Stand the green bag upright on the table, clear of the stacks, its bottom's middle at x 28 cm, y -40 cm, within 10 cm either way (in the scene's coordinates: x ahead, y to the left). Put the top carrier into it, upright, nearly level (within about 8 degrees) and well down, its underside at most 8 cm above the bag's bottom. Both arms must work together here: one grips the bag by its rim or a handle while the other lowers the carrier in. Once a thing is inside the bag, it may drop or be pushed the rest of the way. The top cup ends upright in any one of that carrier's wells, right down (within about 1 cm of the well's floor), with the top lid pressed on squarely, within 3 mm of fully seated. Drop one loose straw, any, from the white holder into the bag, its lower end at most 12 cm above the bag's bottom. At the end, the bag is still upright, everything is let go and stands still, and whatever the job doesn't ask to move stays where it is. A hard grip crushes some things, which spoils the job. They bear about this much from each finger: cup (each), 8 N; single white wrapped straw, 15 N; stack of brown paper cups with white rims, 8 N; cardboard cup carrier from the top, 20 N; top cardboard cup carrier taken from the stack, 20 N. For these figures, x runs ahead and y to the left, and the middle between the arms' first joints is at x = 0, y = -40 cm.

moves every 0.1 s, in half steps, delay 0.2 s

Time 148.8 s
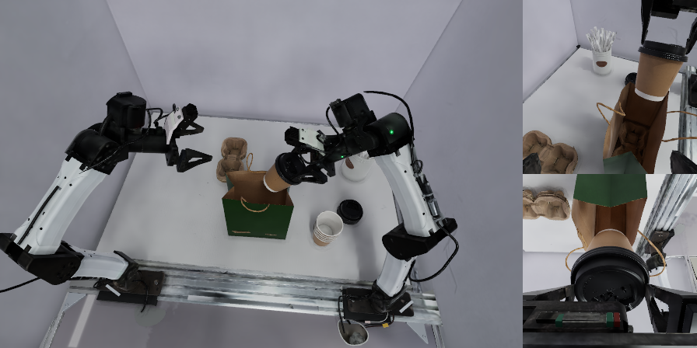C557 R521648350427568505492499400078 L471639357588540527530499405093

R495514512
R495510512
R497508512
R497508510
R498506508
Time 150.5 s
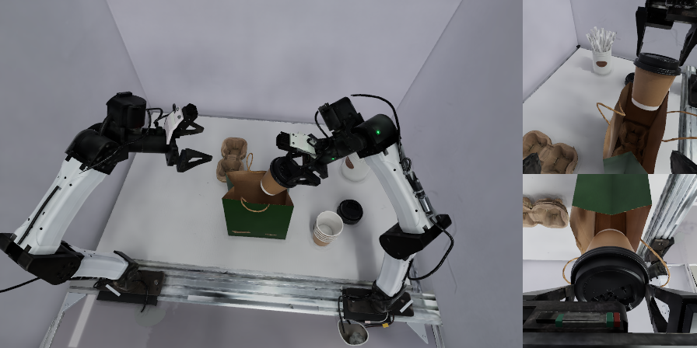C557 R517656350432573503493498400078 L471639357588540527530499405093

R479572513500504468500
R482556507502504472500
R484564503500504470500
R494568500500506466500
R500550498500504472500
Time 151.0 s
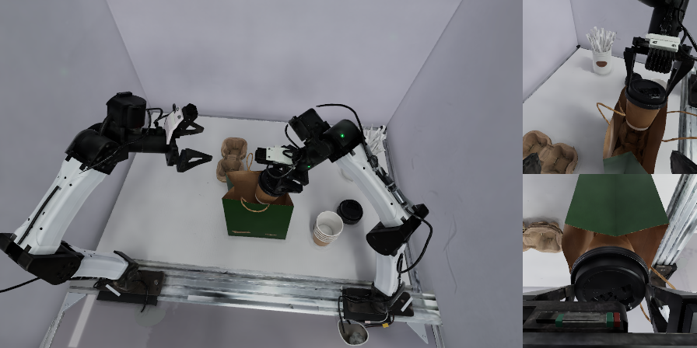C557 R511671352446584501494498400078 L471639357588540527530499405093

R500566496498504470500
R504574496498504470500
R508576494498504472500
R504576496499504478500
R504568502501504484500
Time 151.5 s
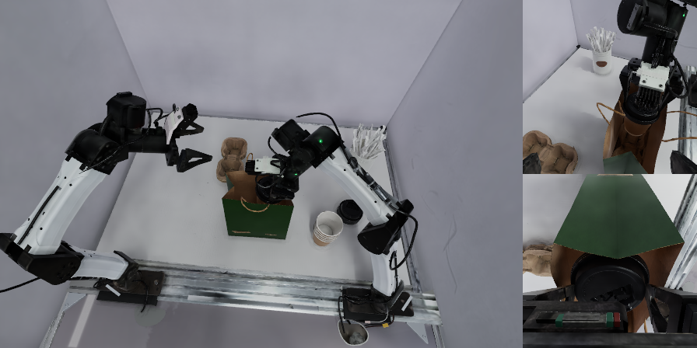C557 R509684351460592501494499400078 L471639357588540527530499405093

R504562504503504488500
R510552503506502494500
R514542499508502500500
R512514501510502503500
R508496504512502507500
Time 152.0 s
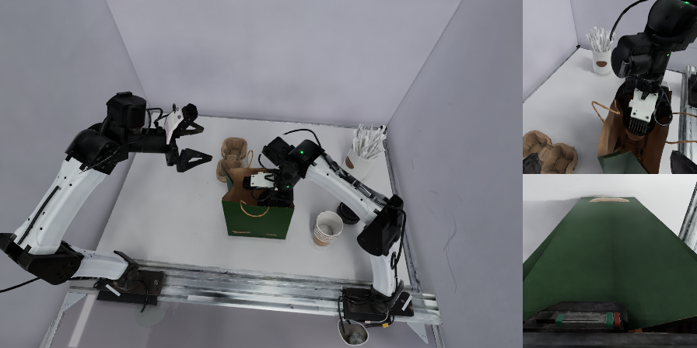C557 R511702350473596497493495400078 L471639357588540527530499405093

R504490508513502509500
R510500503508502507500
R512502503506502506500
R508498504506502504500
R506494502506500504500
